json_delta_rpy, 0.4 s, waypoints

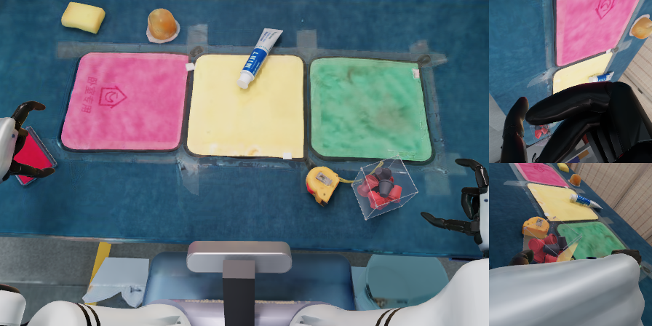R 268 -361 152, 64 67 -37, 77 -52 38, 102, tips -13 70 146, -17 157 149, -26 80 93, -40 82 78, -56 82 70. L 331 359 216, 46 -55 -70, 86 9 50, 101, tips 17 70 144, 29 160 145, 28 79 83, 42 83 73, 66 79 80. Camera -3 -16 874, 41 2 -91, 2 -100 -2

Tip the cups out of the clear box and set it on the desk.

{"right": {"position": {"x": -24.2, "y": 38.2, "z": -61.1}, "rotation": {"roll": 20.5, "pitch": 1.9, "yaw": -15.7}}}
